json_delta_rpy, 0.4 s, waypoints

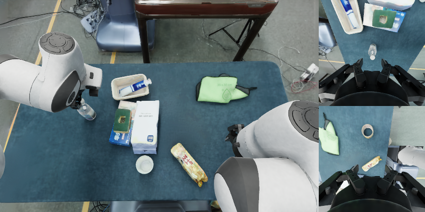R 323 -250 310, -1 0 -100, -100 -2 1, 85. L 563 272 254, 7 27 -96, -100 1 -7, 62. Camera 257 -36 876, 38 0 -92, -2 -100 -1

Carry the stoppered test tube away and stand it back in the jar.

{"left": {"position": {"x": 3.9, "y": 18.2, "z": -73.0}, "rotation": {"roll": -0.9, "pitch": 0.2, "yaw": -0.1}, "grip": 0.53}}
